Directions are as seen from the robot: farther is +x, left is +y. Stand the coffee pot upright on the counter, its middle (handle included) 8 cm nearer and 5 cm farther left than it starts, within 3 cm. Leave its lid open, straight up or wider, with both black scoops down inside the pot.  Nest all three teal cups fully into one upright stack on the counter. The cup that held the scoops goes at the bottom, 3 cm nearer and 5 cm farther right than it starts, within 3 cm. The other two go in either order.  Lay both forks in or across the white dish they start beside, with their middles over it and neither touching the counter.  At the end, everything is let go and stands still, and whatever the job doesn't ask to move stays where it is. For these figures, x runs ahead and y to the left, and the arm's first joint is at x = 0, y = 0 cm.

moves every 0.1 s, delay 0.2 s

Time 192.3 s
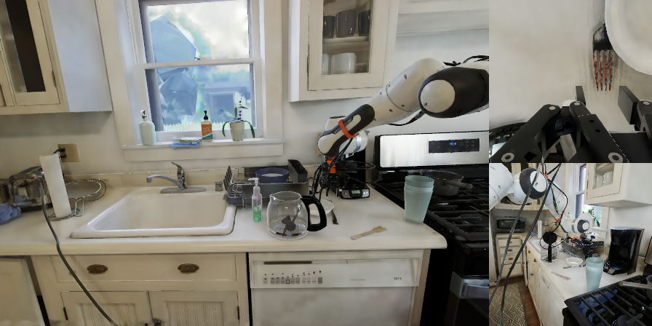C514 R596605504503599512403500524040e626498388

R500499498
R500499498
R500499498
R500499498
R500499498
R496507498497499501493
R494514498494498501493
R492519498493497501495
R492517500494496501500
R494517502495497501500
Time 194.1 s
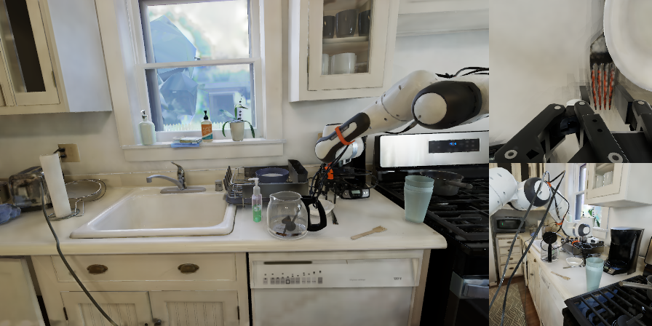C514 R594613504503600506403501523033e625505392

R497504501498498501500
R497503501499498502500
R497503500498498502500
R498503500498498501500
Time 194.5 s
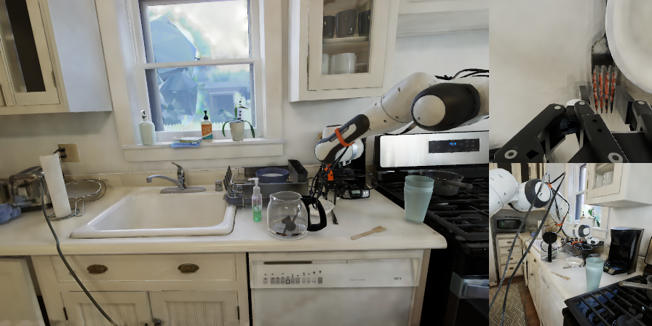C514 R594614504503600506403501523033e625506392

R498503501
R499502500
hold
hold
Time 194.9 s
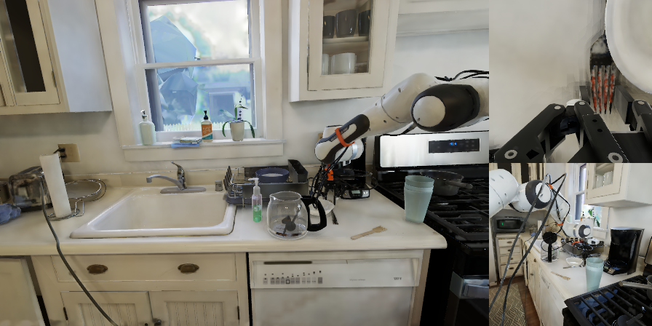C514 R594615504502600505402500522033e625506393

hold
hold
hold
hold
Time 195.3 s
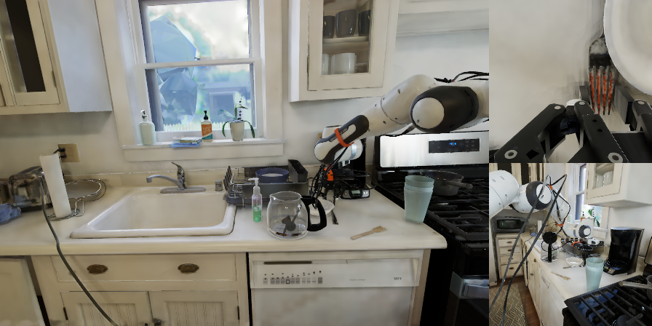C514 R593615504502600504402501521033e625507393

hold
R500500500500500500467
R500500500500500500467
R500500500500500500470
R500500500500500500478
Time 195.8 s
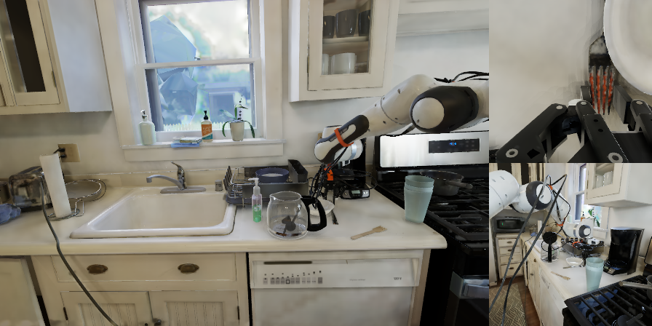C514 R593615504502600504402501521026e625507393

R500500500500500500478
R500500500500500500478
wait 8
R508498496
R515497492
R522495488
R526494484
R522483482
